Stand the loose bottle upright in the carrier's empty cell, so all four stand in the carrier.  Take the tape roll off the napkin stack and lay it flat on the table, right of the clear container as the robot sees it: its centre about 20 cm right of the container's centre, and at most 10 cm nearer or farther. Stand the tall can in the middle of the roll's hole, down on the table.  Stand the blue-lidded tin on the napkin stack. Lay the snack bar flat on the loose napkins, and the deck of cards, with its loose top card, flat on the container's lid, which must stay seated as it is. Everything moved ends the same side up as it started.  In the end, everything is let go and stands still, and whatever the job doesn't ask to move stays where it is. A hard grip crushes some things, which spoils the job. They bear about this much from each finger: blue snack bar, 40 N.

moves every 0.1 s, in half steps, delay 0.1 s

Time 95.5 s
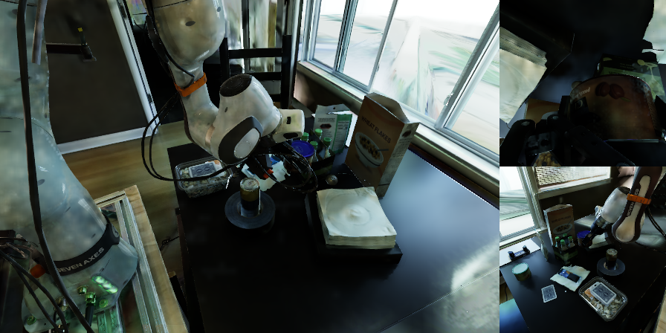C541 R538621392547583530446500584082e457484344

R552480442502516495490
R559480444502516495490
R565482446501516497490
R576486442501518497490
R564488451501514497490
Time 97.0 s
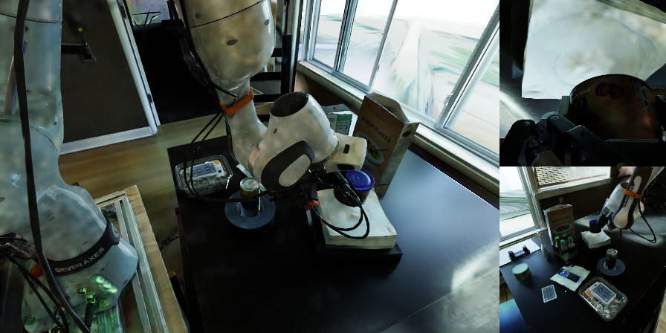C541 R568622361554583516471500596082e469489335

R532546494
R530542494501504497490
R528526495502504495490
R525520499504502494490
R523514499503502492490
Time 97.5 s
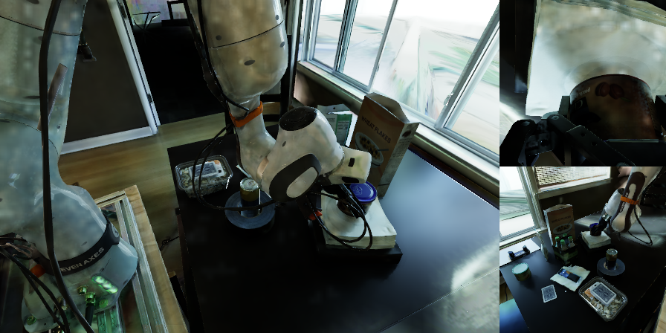C541 R571629360552584514473500596082e475494336

R522514500503502492490
R520514501501502493490
R517516500502502495490
R517516500502502495490e519522503
R517510500503502492490
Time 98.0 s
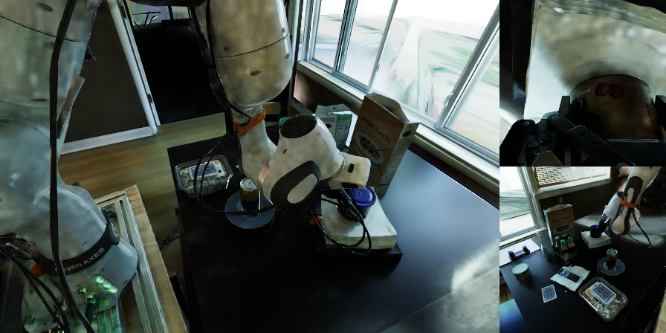C541 R571633360552584515473500596082e477497337

R519504499503502492490
R518500497501502493490
R518498497501500493490
R518498497500500494490
R516498496500500494490
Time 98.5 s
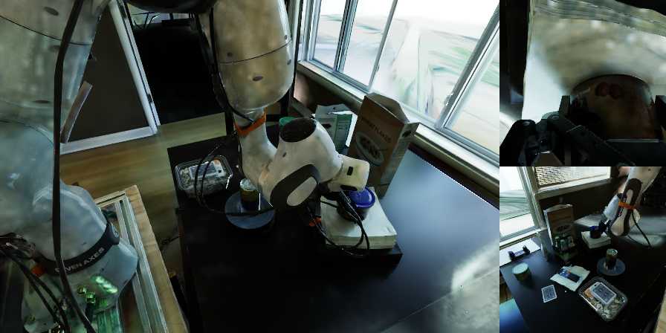C541 R572634360553584515473499596082e478498337

R514498497
R510498498
R504498500
hold
hold
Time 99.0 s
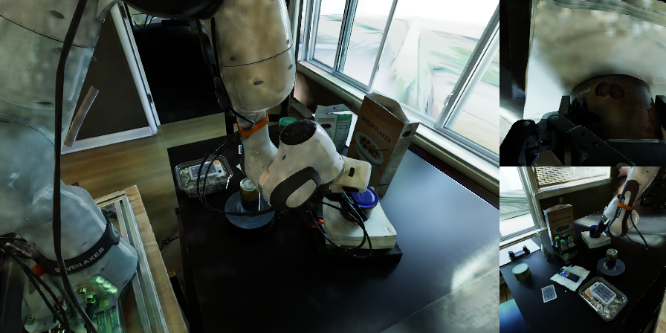C541 R574634359555582515473500596082e479499337

hold
hold
R500498500500500500514
R500498500500500500506
R500500500500500500506
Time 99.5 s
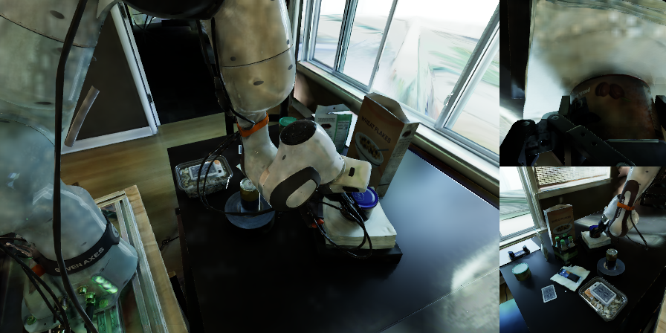C541 R574634360555582515473500596084e479499337

R497500499
R478490494
R461476490
R447454485
R434436481
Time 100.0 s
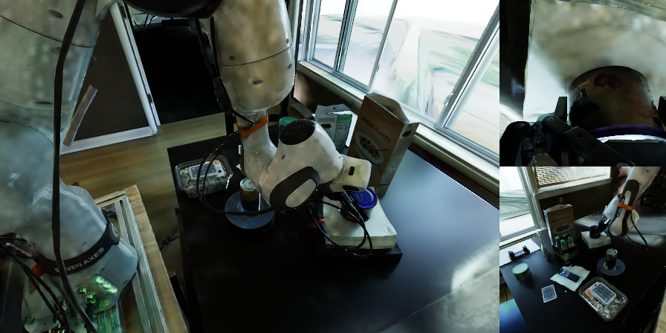C541 R573633360556581516473500596088e478498337

R434406479
R434382479
R441384483
R444394484497502508500
R450430488497502508500
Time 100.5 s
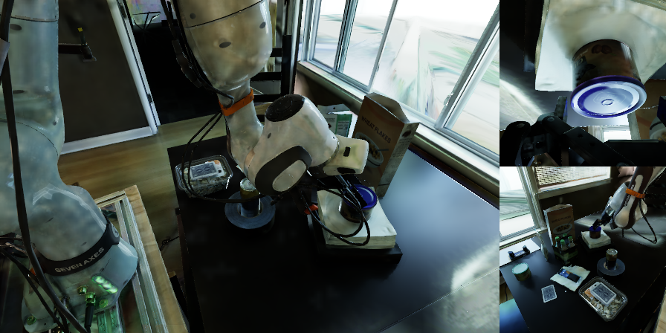C541 R568616358558580516473500596088e467487332

R458464491497500508500
R465492493497500508500
R471506492497500508500
R476510494497500508500
R479508496497500508500
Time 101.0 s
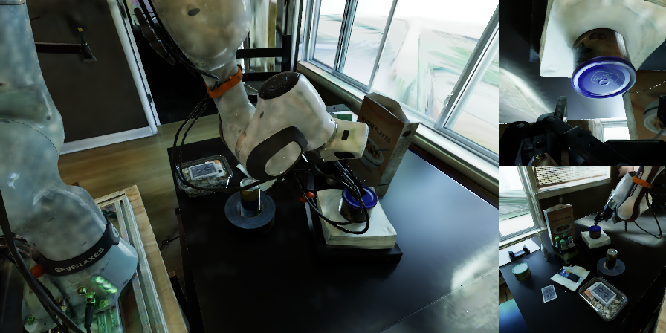C541 R565609357557580516474500596088e459481329

R483502496
R488498498
R493496499
R496496500
hold
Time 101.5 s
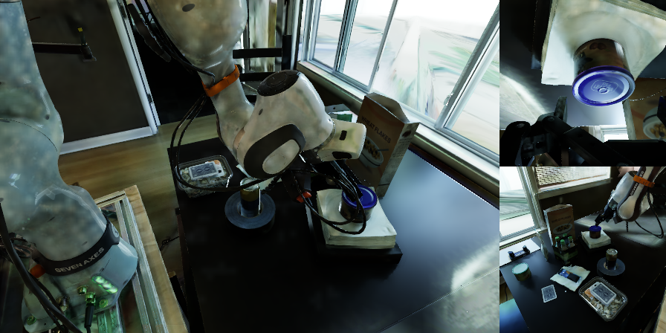C541 R562610356555582515473500596088e458480329

hold
hold
R503502503
R503502501
R503502501
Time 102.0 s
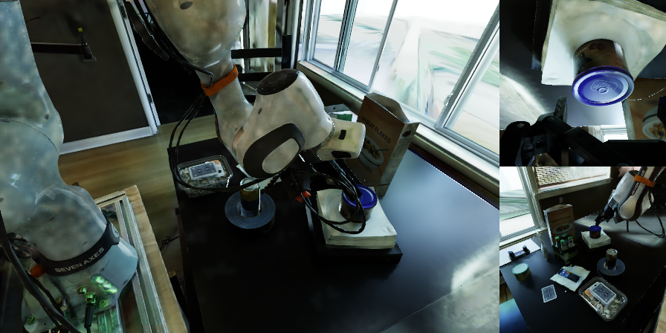C541 R562609356555582515473500596088e457480329

R503502501
hold
hold
hold
hold
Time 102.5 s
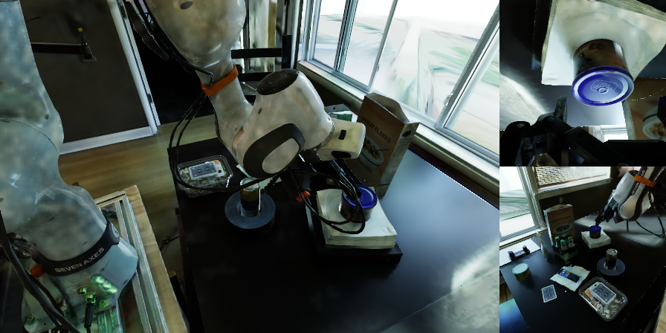C541 R562609356555582515474500596088e457480329

hold
hold
hold
hold
hold
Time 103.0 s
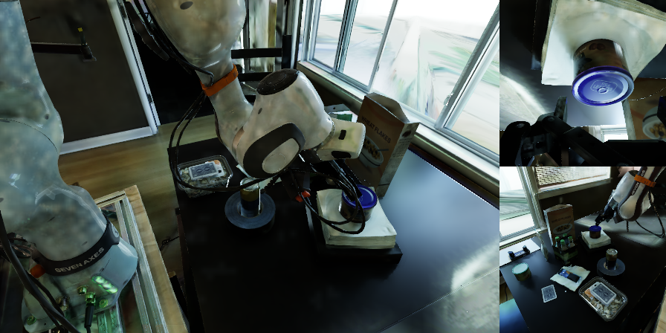C541 R562609356555582515474500596088e457480329

hold
hold
hold
hold
hold
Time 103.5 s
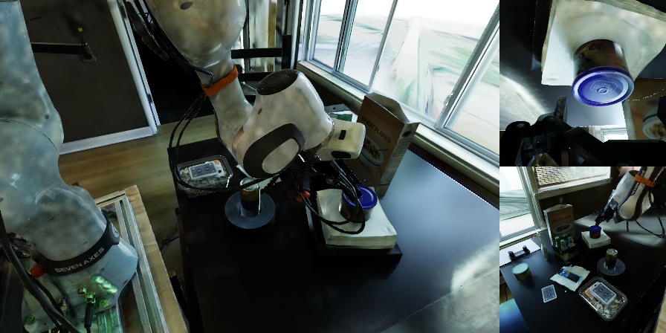C541 R562609356555582515474500596088e457480329

done
